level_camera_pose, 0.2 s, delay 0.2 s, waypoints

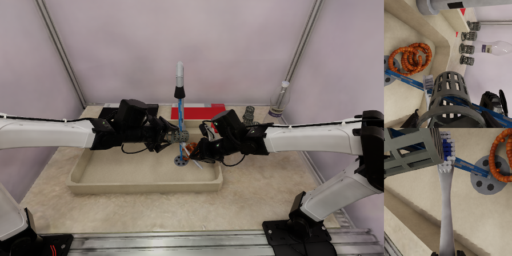R 20 509 425, -71 66 24, 70 65 31, 12. L -61 463 484, 71 50 50, 41 -86 29, 57. Camera 638, 2 66 75, 100 -2 0
R505627356429566524570565531012 L485616371571550550541414529057

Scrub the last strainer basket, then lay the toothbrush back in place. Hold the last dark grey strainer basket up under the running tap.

R505627357429566524570564531000 L485616371571550549542414528017
